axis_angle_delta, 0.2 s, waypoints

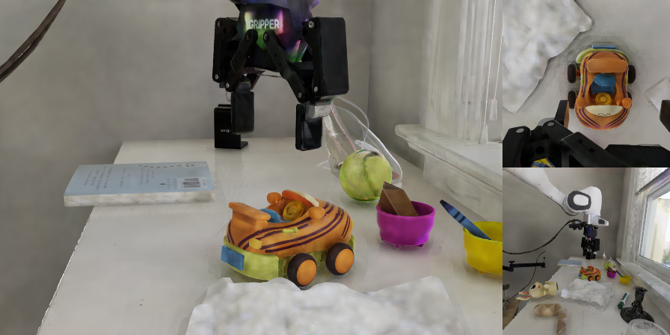R 508 22 115, 0 0 -100, -21 98 0, 88. Camera 274 -458 220, 40 89 -23, 91 -41 0

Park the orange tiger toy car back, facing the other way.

position: -0.2 -0.1 0.7; rotation: 0.69 -0.24 -0.69 0.2; gripper: 8.8
